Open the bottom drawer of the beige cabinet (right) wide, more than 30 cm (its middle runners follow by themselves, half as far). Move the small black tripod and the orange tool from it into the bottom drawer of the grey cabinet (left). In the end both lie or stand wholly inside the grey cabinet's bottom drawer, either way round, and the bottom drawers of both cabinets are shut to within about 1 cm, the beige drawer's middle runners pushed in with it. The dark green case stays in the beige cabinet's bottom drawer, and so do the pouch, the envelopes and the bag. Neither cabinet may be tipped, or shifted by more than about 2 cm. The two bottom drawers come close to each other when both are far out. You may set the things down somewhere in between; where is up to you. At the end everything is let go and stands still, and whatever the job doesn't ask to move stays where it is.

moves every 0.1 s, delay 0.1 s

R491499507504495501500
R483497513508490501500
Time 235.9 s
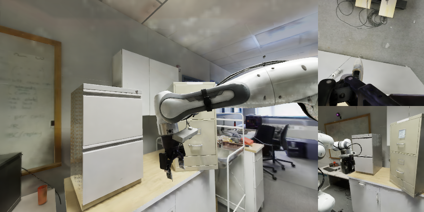C499 R520573380517598494433507426089e607499318

R466495527515481502500
R452492537521474502500
R442490543524469503500
R437489546525467503500
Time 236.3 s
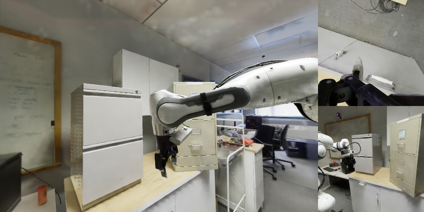C499 R510572388513598515450520416089e605499319

R437488547525467502500
R437488548526467502500
R437487548526466502500
R437488547526466502500
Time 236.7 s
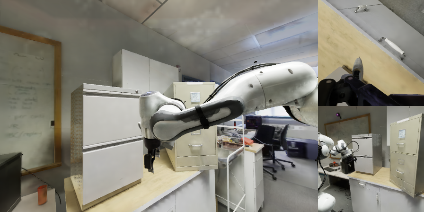C499 R491568402500590543478542412089e601500322

R438489546526466502500
R439490544526466502500
R441491544526466502500
R442491545526466502500
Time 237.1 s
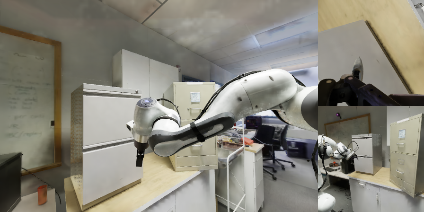C499 R472565415478575563504565424089e596501327

R443491545525467502500
R442491545525467502500
R445491541523470502500
R447491538521473502500
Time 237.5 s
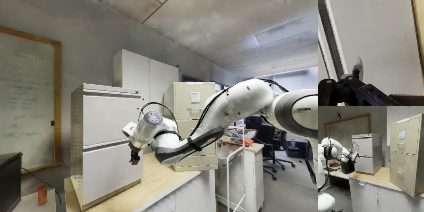C499 R457562427455557569524582448089e590504335

R457492529516480502500
R466492522511486502500
R476493513506492502500
R484492507503495502500
